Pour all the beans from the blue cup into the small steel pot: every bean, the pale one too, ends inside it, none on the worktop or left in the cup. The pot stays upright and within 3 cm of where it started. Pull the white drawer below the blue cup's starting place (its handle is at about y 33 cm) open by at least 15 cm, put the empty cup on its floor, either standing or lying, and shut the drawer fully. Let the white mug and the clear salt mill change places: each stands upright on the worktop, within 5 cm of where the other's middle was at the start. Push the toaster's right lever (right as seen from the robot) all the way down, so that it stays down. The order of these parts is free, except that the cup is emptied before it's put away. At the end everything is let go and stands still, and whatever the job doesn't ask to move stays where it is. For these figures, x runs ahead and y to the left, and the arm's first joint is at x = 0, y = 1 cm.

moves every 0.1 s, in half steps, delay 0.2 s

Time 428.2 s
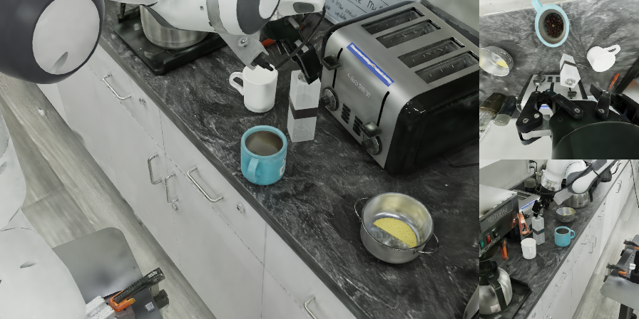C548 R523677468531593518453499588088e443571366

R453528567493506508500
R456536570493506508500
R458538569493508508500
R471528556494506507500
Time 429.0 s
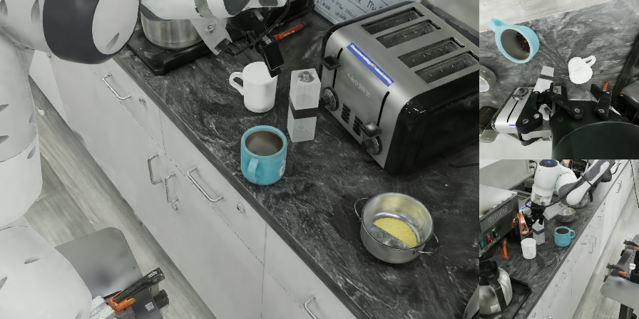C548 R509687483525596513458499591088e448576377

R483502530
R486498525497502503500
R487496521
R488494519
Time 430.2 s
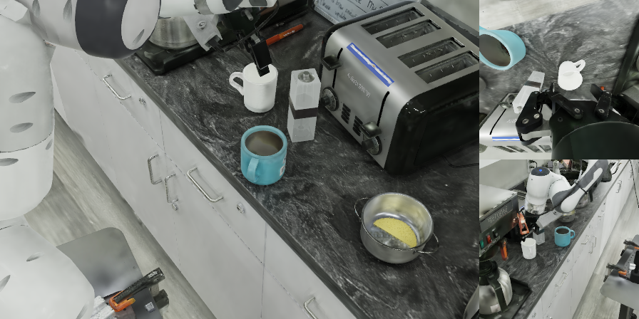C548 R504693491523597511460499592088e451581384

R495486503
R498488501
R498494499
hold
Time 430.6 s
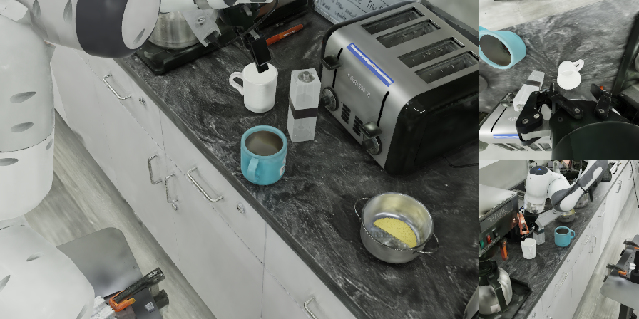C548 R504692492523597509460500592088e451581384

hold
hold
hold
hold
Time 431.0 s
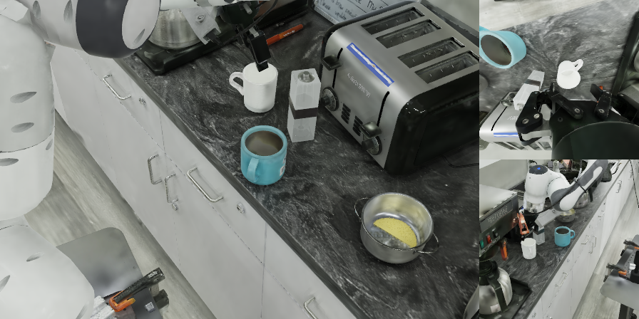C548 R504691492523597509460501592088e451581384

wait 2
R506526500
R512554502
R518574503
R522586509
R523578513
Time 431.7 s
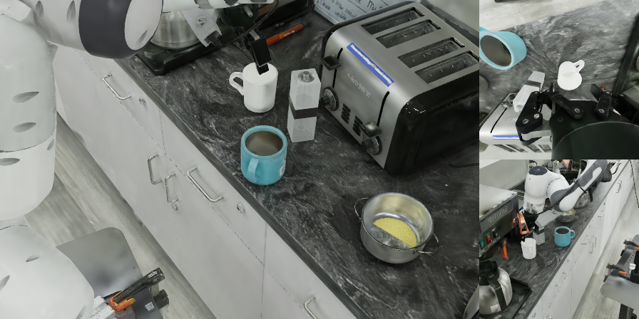C548 R504694491522597508460501592088e452581385

R523564515
R520548516505500497500
R520538518505500497500
R517524520506500495500
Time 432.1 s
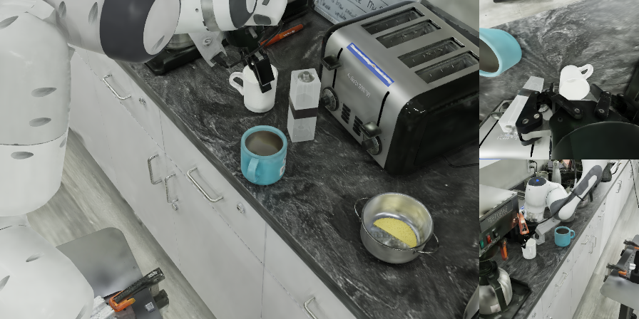C548 R506705491521598507460502592088e455585388

R515514519506500495500
R513508519506498495500
R512504516
R510504516503498497460
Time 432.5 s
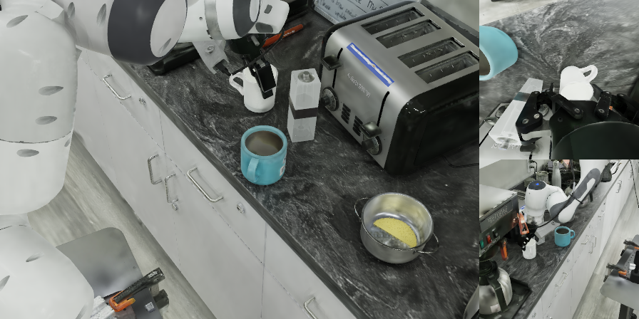C548 R507708491521598508461501592088e457587390

R510504516503498497460
R509506513503500497460
R505506510501500498460
R503506505501500498460
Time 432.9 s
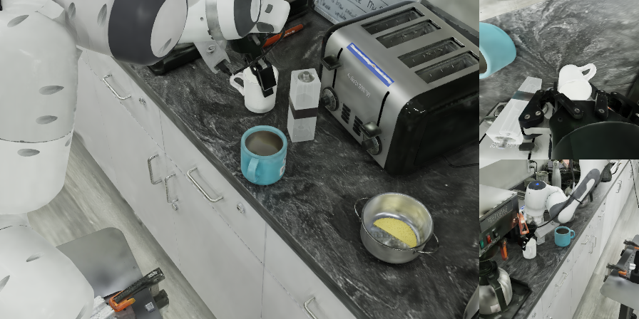C548 R507708492522597509461500592074e457587390

R499506502500500500460
R498506499500500500460
R498506499
R498506499
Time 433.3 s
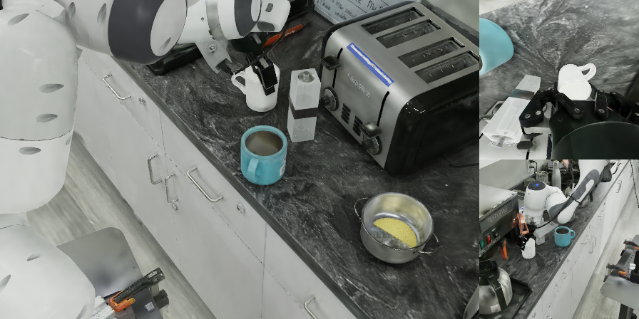C548 R508708493523597510460500592073e456587391

R498506499
R498506499
R498490499
R496474499
R496460499
R497444497
R497444497
R495448494
R493454489
R491458489
R489460486
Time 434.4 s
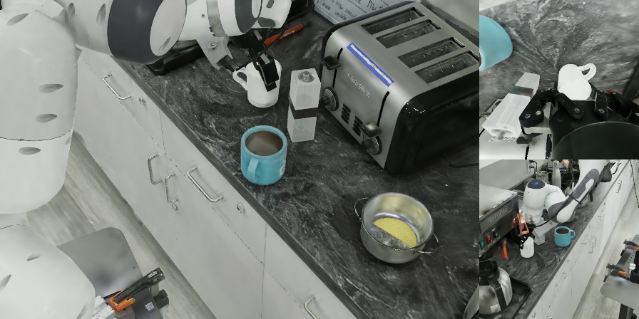C548 R509706494523597511460499592073e456587391

R489460486
R491462489
R492472491
R497488491
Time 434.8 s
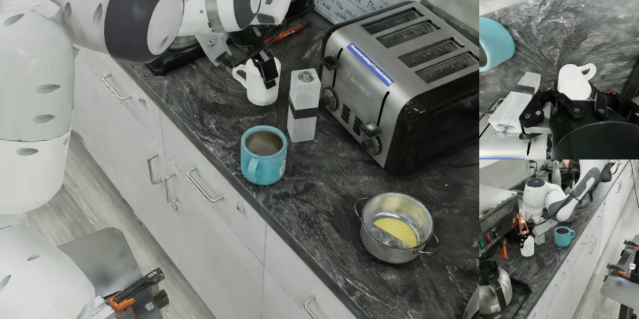C548 R508704494523597510461500592073e456586390

R498502491
R500510492
R500512494
R500506500
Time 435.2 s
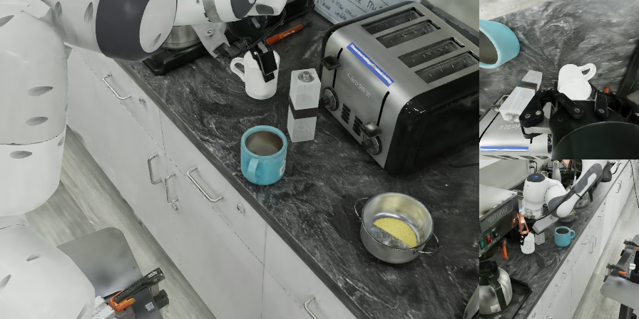C548 R508700493523597509461501592073e454585388

R500502506
R500500508
R502500509
R502500507
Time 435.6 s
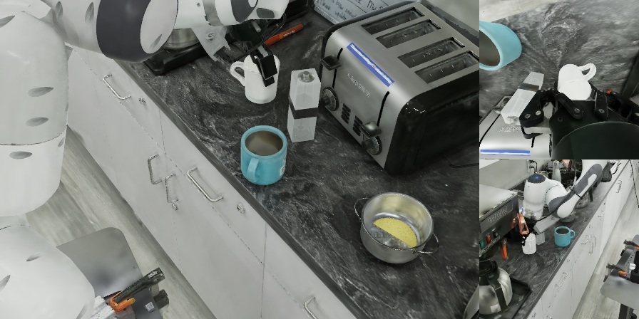C548 R508701492522597508460501592073e454585388

R503500505
R503502503
hold
hold
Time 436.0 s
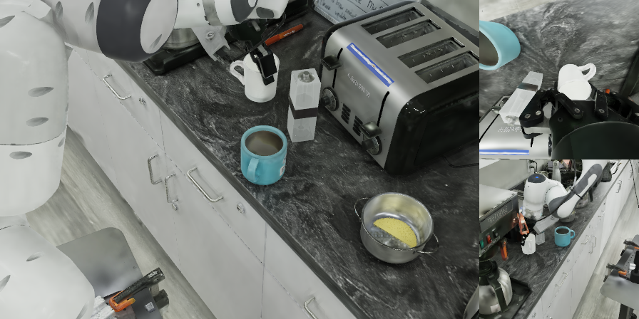C548 R507701493522597509460500592073e455585388

hold
hold
hold
hold
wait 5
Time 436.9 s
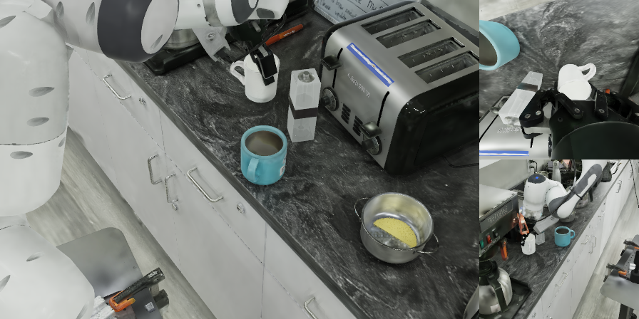C548 R508701493522597510460500592073e454585388

hold
R472498504500496500490
R440496505500492500490
R425496505500490500490
R408498500498490499490
R410494494499490498490
R417492490499492498490
R439488486
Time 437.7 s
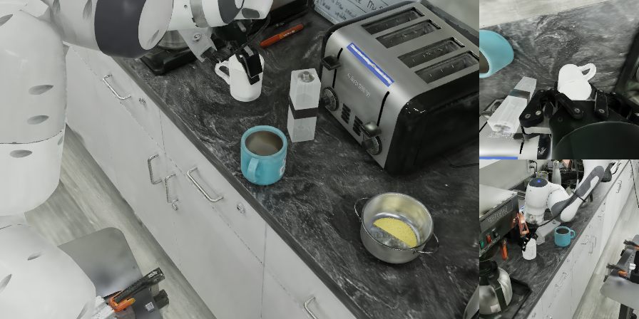C548 R498703495521597511455500589073e453584389

R454494486501498496490
R465500485
R469506486501498496490
R472504488
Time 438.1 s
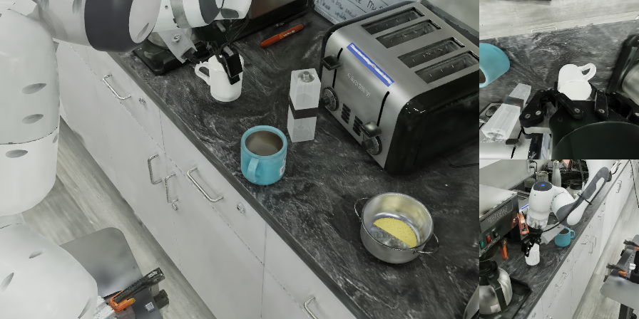C548 R489704496519597512452499587073e450583388

R481504488
R488506490
R494508492500502494490
R496510493500502494490
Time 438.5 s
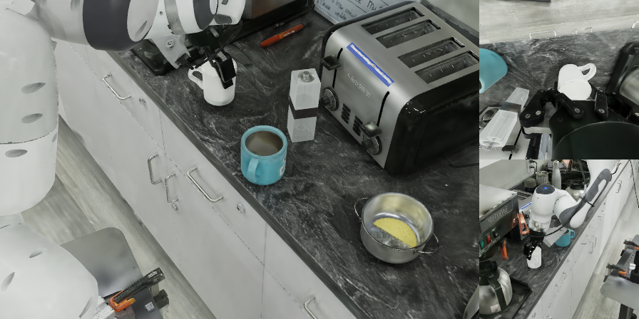C548 R486706495519597512450499587073e449583389

R497514495
R497512497
R499510498
R501506498
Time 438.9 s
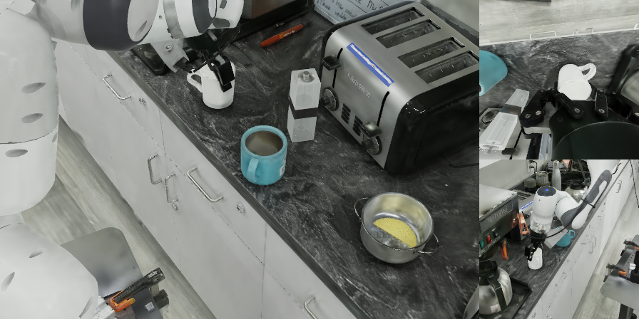C548 R485707494519597512450499587073e449583389

hold
R501504498
R499504498
R499502498
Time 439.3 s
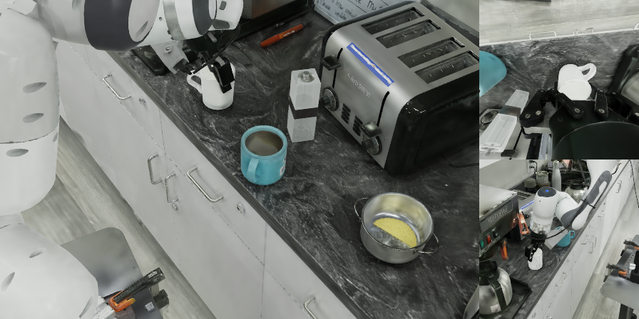C548 R485708494520597512450499587073e449583389

R499502498
R499502498
R499502498
R499502496
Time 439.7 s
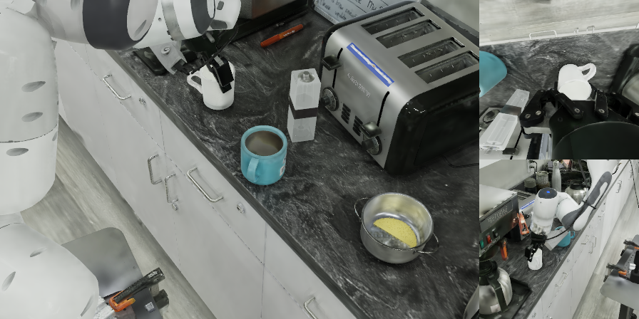C548 R485708495521597512451500587073e449583389

R499502496
R499502496
R499502496
R499502496499500502516
R499500496499500502516
R499500498499500502516
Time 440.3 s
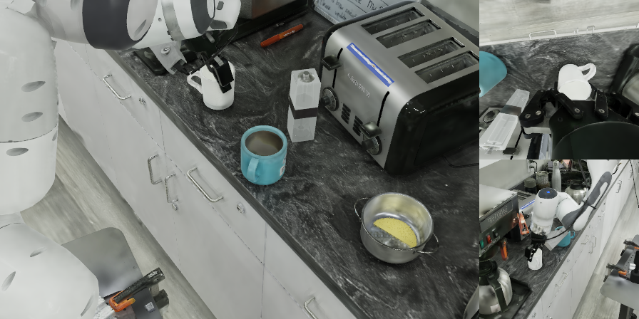C548 R485708495522597512451500587073e449583389

R500498500500500500510
R496460499
R492424493
R506402479501506498500
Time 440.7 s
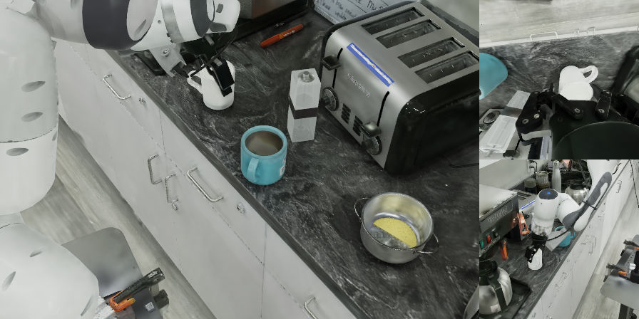C548 R485709494521597512451500587089e449583389

R520392460498510499500
R539408445496514499491
R555428435497514497491
R561448435497514497494
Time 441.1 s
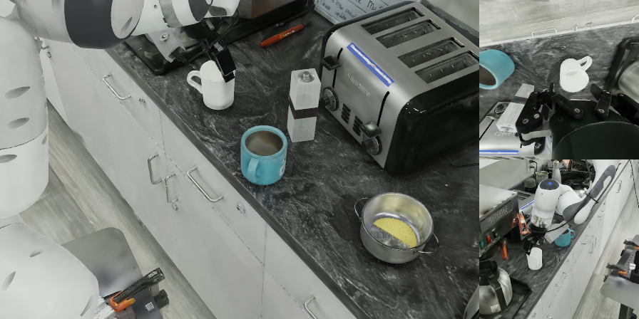C548 R487698493524596513455499589087e446579384

R565458436496516499500
R566460438496518499500
R565458442498518499500
R565456442498518499500
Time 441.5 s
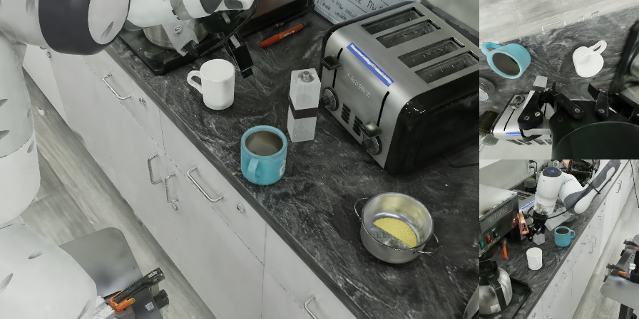C548 R498690485528595512462500593079e444576378

R563456444498518499500
R556458446498518499500
R537466459498514499500
R530470463498512499500
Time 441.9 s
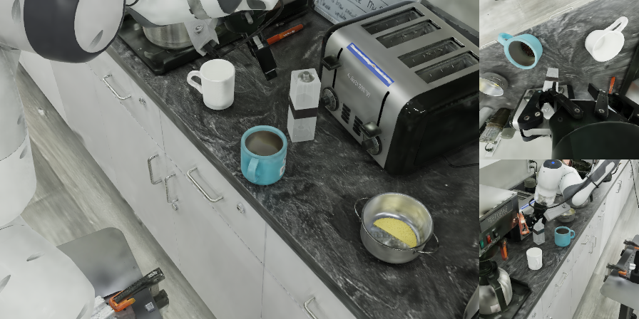C548 R510685478531595510471500596079e444574374

R522474467498512501500
R522476469498512501500
R521478471498510501500
R518480476498508501500
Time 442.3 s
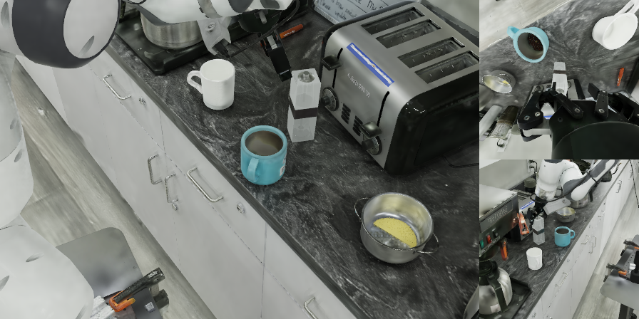C548 R516681474533594509476499597079e444573372

R513482479498508501500
R510482480498506501500
R510482482498506501500
R510482482498506501500
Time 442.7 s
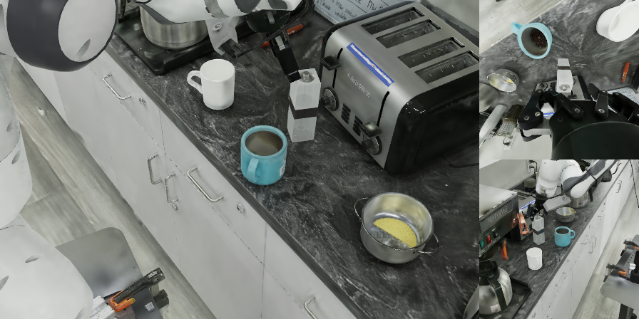C548 R520680471534594508479499598079e444573370

R510484482496506501500
R505486485496506501500
R502488488495504503500
R498488491
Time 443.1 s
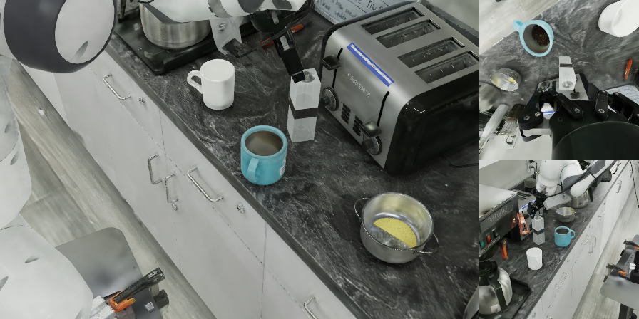C548 R522679470535594508481499598079e444573370

R498488493
R500488494
R500488494
R499488498
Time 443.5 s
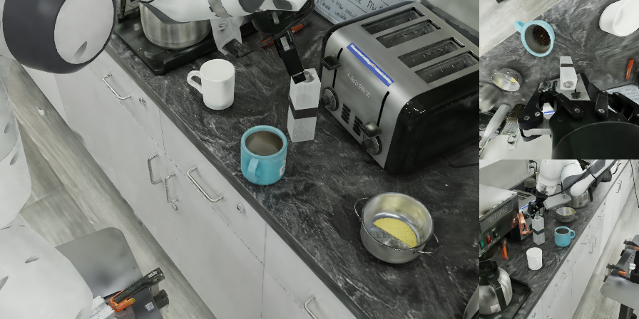C548 R522679469534594507482499598079e444573370

R499490502
R499496504
R498500506
R499502504
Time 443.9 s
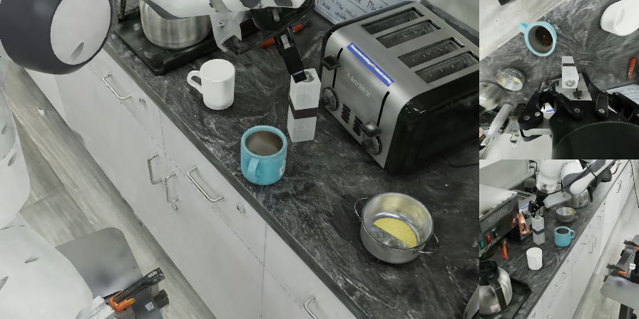C548 R522677468534594505484500599079e444572369

R499504502
R501504502
R501504502
R501504502
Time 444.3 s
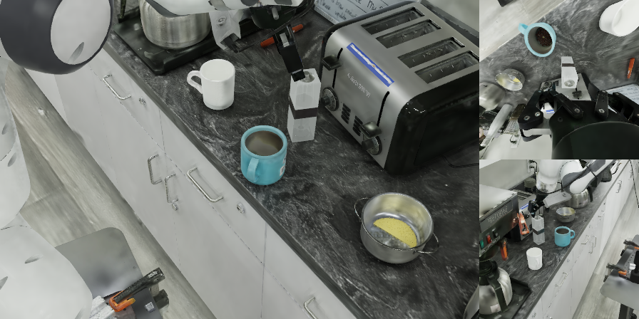C548 R522677468534594505484500599079e443572369

R501504502
R501504502
R501504502
hold
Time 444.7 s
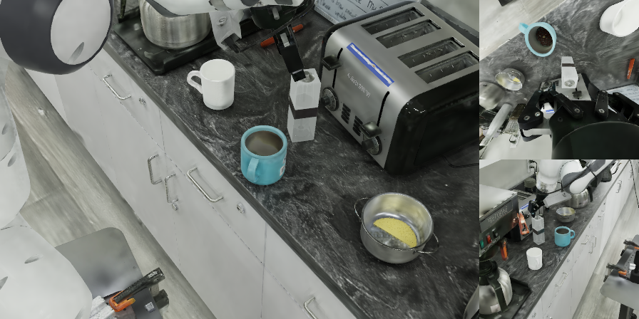C548 R522677468534594505483501599079e444572369

hold
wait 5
R510526503
R518552503502496499500
R525570506
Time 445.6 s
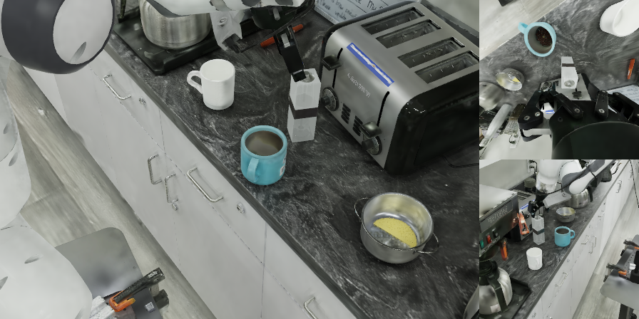C548 R522677468533594505483501599079e444573370

R530580505
R529570500
R525556499499496496500
R523540501500498494500
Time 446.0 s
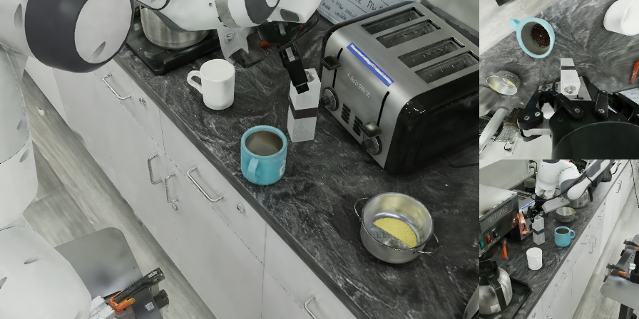C548 R524686469532595506482500598079e448575373

R520530504500498494500
R517518505502498494500
R513508504502500494500
R512502502502500494500
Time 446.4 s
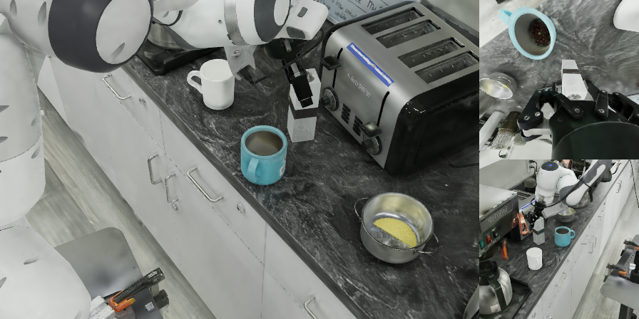C548 R526694469531595506481500598079e451577376

R512498502502500492500
R510498501502500492460
R511498499502500494460
R507500498501502496460
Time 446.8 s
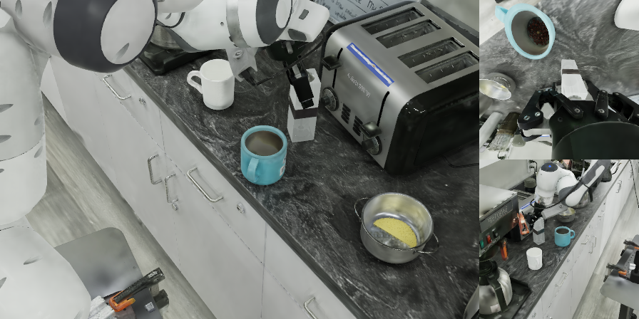C548 R527694469531595506480500598078e452578377

R501502498501502496460
R498502499501500498460
R494502500500500500460
R494502498500500500460
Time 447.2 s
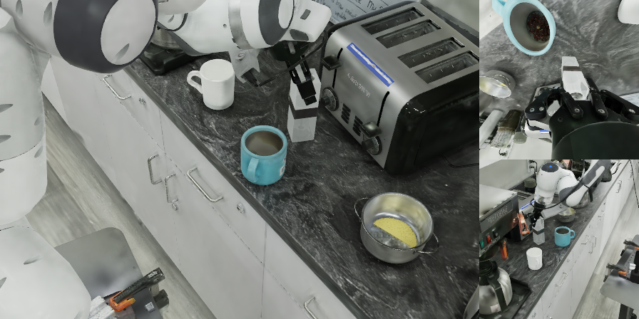C548 R529694469534594507480500598047e452578377

R494502498500500500460
R494502498
R494502498
R495502496
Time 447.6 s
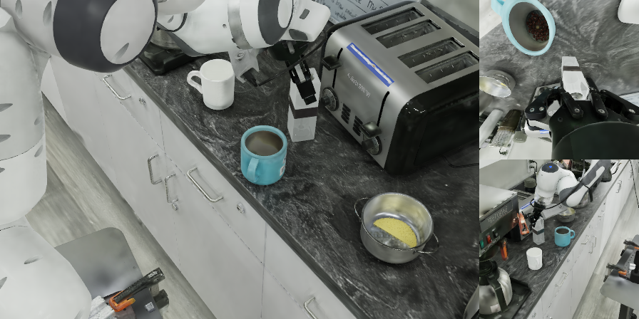C548 R529694470534594507480500598047e452578377

R495502496
R495486496
R495472496
R495456496
R495440496
R495442494
R494452492
R492464491
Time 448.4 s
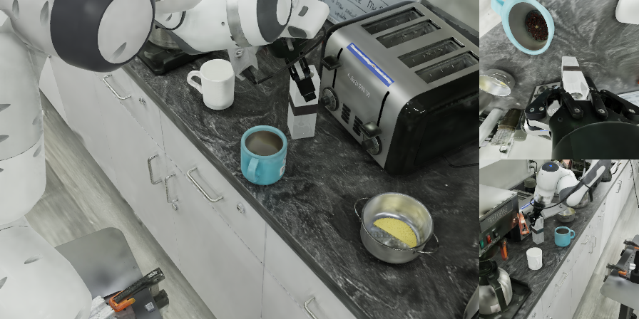C548 R529692470535593508480499598047e451577377

R492474491
R492476491
R492476491
R493476494
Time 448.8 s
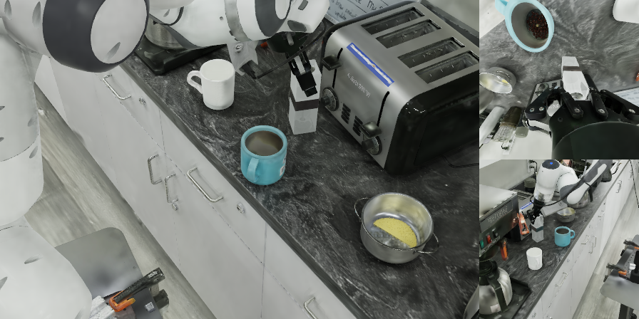C548 R529689470535593508481499598047e450576375

R497482497
R501490498
R502498499
R504504499
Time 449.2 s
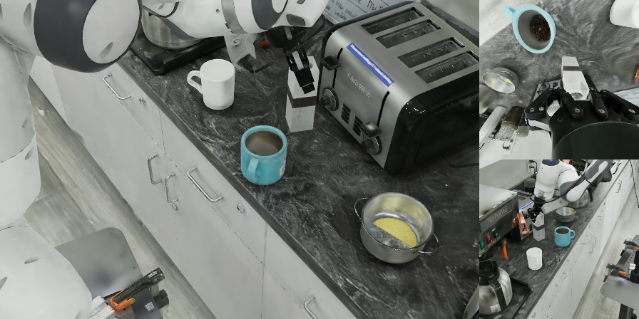C548 R527686469534594507481500598047e449576374

R504506499
R504506501
R501506502
R501506504
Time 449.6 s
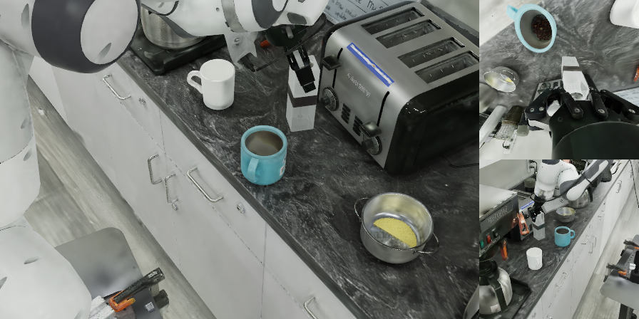C548 R528686469534594507480500598047e449575374

R501506504
R501504502
R501504502
R503502503
R503500503
